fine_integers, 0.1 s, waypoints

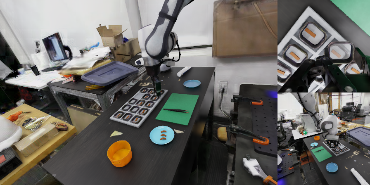R 574 -96 48, -1 2 -100, -63 77 2, 48. Camera 225 530 450, 54 -70 -47, -84 -50 -22
57433,-9570,4784,10555,-29534,-287,4810

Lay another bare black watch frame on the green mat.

45607,-8916,6004,17523,-26010,-60,837
